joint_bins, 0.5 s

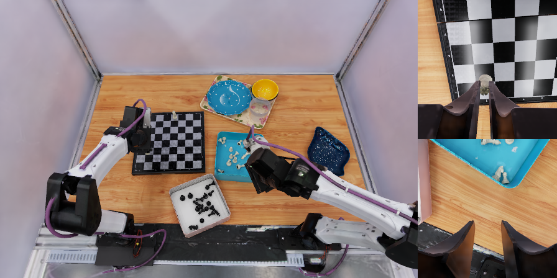R joints 58 59 52 -53 19 24, 155 -135 153, 52 22 -83, 47 -88 5, 32. L joints -9 79 50 -31 -4 -6, 302 267 86, 50 -1 -87, -2 -100 -1, 10. Camera -169 11 958, 51 2 -86, 2 -100 -2

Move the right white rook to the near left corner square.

173 202 153 163 112 129 93 143 116 98 145 134 139 0
